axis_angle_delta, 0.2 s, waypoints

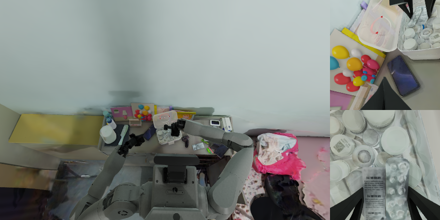R 503 -21 95, 1 27 -96, 100 -4 0, 60. L 436 226 208, 70 -55 -47, -71 -44 -55, 0. Camera 38 44 1426, 46 1 -89, 3 -100 1

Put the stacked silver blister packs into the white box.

right gripper: 7.4
left position: 0.0 0.0 0.0
